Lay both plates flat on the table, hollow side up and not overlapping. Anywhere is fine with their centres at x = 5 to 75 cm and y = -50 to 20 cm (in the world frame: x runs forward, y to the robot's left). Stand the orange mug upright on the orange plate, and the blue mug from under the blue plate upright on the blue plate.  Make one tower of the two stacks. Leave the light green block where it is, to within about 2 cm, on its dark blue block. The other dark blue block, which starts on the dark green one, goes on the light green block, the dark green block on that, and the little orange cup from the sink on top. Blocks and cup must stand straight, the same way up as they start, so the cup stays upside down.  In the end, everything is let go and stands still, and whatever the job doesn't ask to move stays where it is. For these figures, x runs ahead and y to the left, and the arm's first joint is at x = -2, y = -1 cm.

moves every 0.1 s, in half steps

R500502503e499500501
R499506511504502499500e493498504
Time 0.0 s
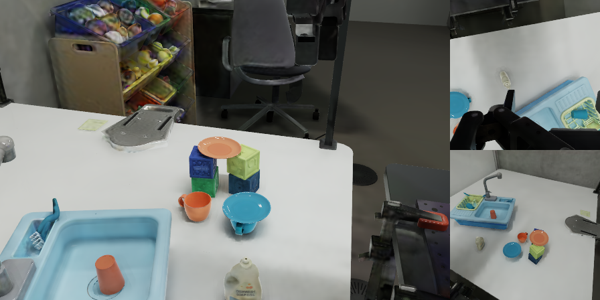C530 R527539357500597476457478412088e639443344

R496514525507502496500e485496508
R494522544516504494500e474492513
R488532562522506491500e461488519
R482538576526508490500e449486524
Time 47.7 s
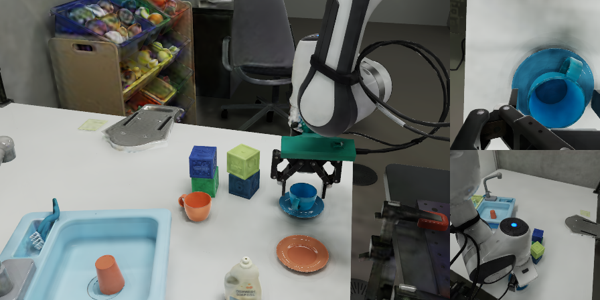C530 R544638434501600500401501511081e574472399

R496500504
hold
hold
R501468499
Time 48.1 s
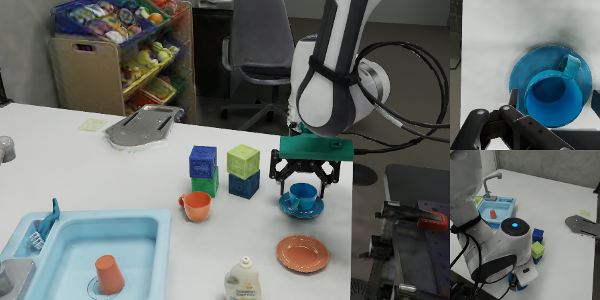C530 R543638435500600500401500511081e574472399

R500438497
R466414493500490500500
R437394481499478499500
R421402472497472497500
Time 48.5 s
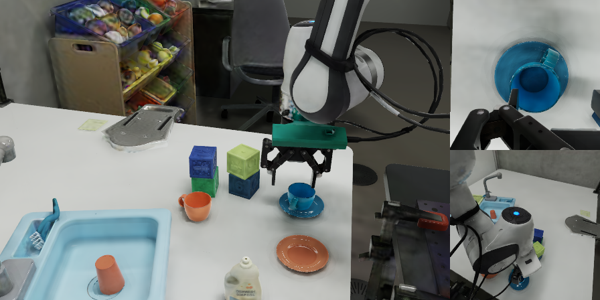C530 R536630436498600501400498507081e575468396

R416418473499470496500
R421438475499472496500
R422456479500472494500
R422468482499472493500
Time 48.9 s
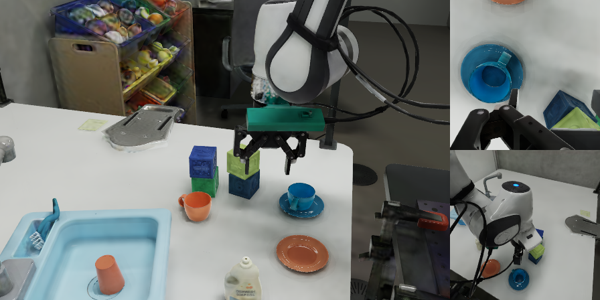C530 R521621432498600500400498494081e575464391

R420472483499470493500
R417476486500470494500
R416484487500470494500
R414490489500470494500
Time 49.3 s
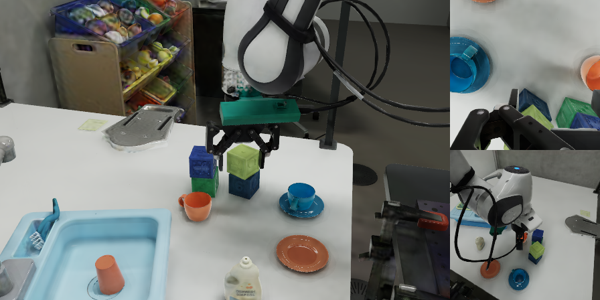C530 R508617429497600500402497482081e572465389

R416500490499472493500
R423506492499474493500
R432512494499476493500
R445512496500478494500
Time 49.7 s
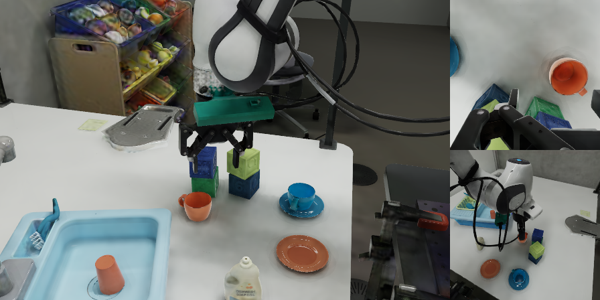C530 R495617427498600500404498472081e568468389

R458512498500482494500
R469514498502484493500
R479516500502486493500
R483516499502486493500
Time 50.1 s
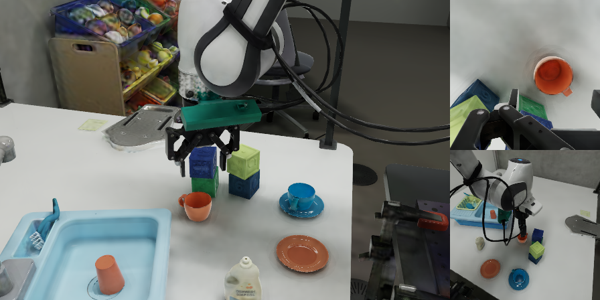C530 R490618427498600500406498467081e565471390

R489516499500488494500
R489516499500488494500
R490514498500488494500
R490514498502488493500
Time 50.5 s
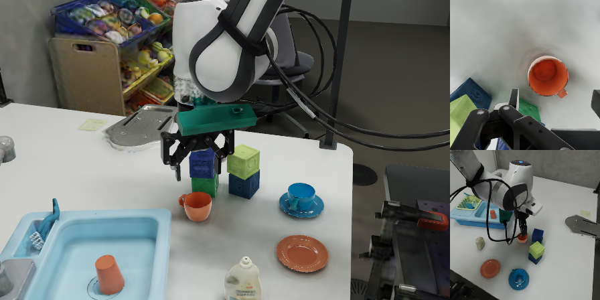C530 R488620427497600500407497464081e564473391

R494510500502490493500
R499506499502492493500
R503502500502494493500
R506500500502494493500
